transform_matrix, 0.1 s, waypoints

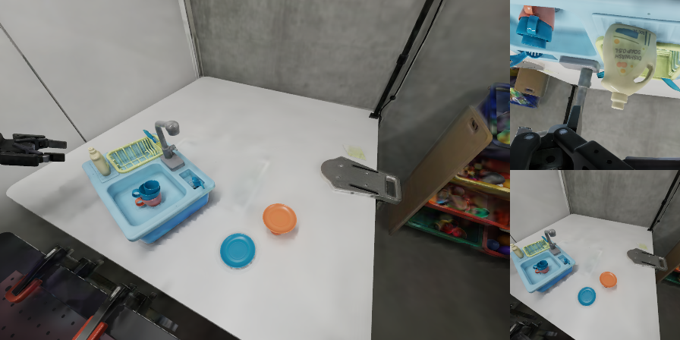R 405 279 202, 72 -52 -47, 50 85 -18, 88. Camera 218 -366 568, 65 27 -71, 40 -92 2
matrix: -0.487 0.498 0.717 0.405 0.106 0.849 -0.518 0.279 -0.867 -0.176 -0.466 0.202; gripper: 0.088

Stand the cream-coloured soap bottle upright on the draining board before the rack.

matrix: -0.495 0.499 0.711 0.404 0.100 0.846 -0.524 0.280 -0.863 -0.189 -0.469 0.203
